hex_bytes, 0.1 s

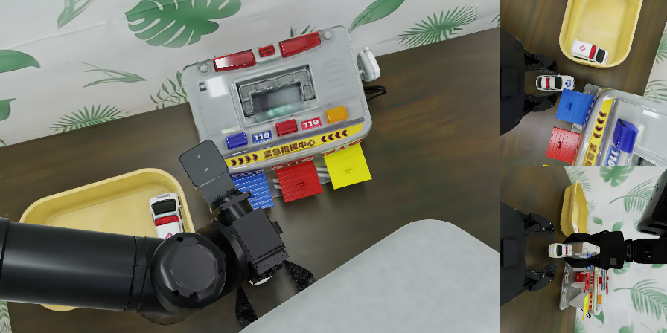R 17 965 29, -47 26 84, 87 0 49, 65. L -6 964 65, -2 100 3, 87 0 49, 39. Camera 1013, 0 98 19, 100 0 0

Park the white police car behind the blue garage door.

8007FF7FB80080080054C800800800800800800B29
